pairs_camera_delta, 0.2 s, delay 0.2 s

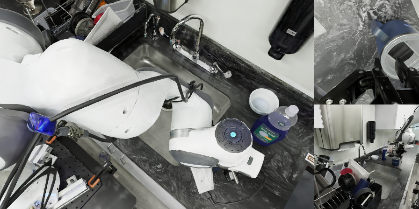R 214 192 767, 19 39 90, -27 -86 43, 29. Camera 899, 0 -45 -89

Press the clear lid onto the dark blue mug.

position x=-6 y=-32 z=-6 rotation rx=-2.5 ry=-6.8 rz=+3.6 grip=+40
